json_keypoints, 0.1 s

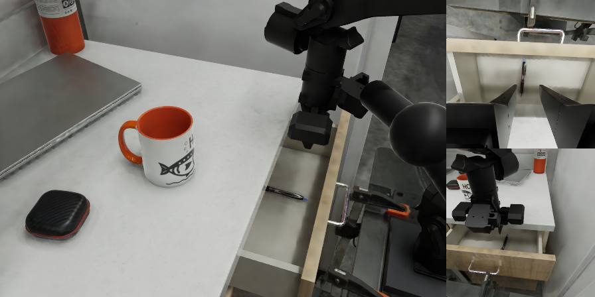R 241 -106 183, 1 1 -100, -7 100 1, 31. Camera 172 477 644, 28 -70 -65, -93 -37 0
{"arm": {"points": [239.9, -107.4, 302.7, 243.1, -131.6, 182.5, 239.4, -81.1, 182.9]}}

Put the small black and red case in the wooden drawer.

{"arm": {"points": [262.2, -96.8, 356.3, 282.1, -128.8, 238.9, 264.3, -74.9, 235.0]}}
